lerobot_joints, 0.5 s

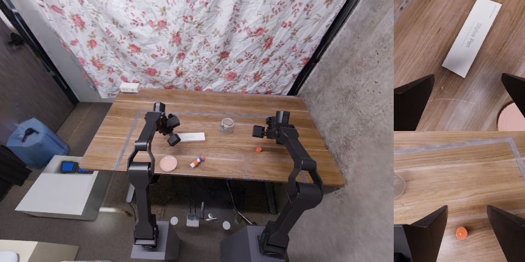R joints -8 110 89 -30 0 0, 509 -317 138, 62 -8 -78, -13 -99 0, 49. L joints 2 124 108 -54 19 55, 500 208 102, 33 -32 -89, -82 -57 -10, 86. Camera -61 68 856, 62 1 -79, 4 -100 3
{"right_j1.pos": -7.8, "right_j2.pos": 110.4, "right_j3.pos": 89.1, "right_j4.pos": -29.6, "right_j5.pos": -0.1, "right_j6.pos": -0.3, "right_grip.pos": 57, "left_j1.pos": 1.7, "left_j2.pos": 124.1, "left_j3.pos": 107.6, "left_j4.pos": -53.5, "left_j5.pos": 19.3, "left_j6.pos": 54.9, "left_grip.pos": 100}

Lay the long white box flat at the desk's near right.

{"right_j1.pos": -7.6, "right_j2.pos": 110.3, "right_j3.pos": 89.1, "right_j4.pos": -29.5, "right_j5.pos": 0.3, "right_j6.pos": -0.1, "right_grip.pos": 59, "left_j1.pos": 1.2, "left_j2.pos": 141.9, "left_j3.pos": 130.5, "left_j4.pos": -65.9, "left_j5.pos": 22.5, "left_j6.pos": 68.4, "left_grip.pos": 100}
